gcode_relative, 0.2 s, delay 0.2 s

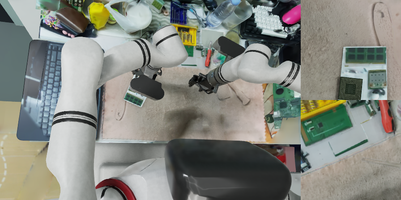R 309 -170 64, 0 0 -100, -36 -93 0, 36. L 334 39 46, -1 -1 -100, 37 93 -1, 24. Camera 133 201 858, 14 -24 -96, 2 -97 24

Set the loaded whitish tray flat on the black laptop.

T1 G91 G1 X0.0 Y0.0 Z0.0 A0.0 B0.0 C0.0 S35.3
T2 G91 G1 X-2.2 Y0.5 Z-4.5 A0.0 B0.0 C0.0 S22.5
